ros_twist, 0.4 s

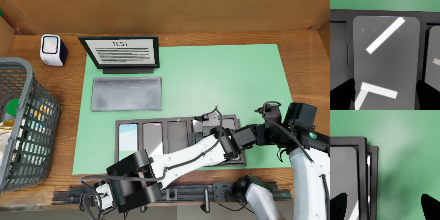R 208 -314 118, 33 0 -94, 2 -100 0, 89. L 194 -124 85, 34 2 -94, 3 -100 -1, 75. Camera 66 32 791, 33 -1 -94, -3 -100 0

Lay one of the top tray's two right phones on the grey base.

right_twist: {linear: {x: 0.000, y: 0.000, z: 0.000}, angular: {x: 0.00, y: 0.00, z: 0.00}}
right_gripper: {position: 0.089}
left_twist: {linear: {x: 0.015, y: 0.025, z: 0.010}, angular: {x: 0.01, y: 0.00, z: 0.00}}
left_gripper: {position: 0.064}
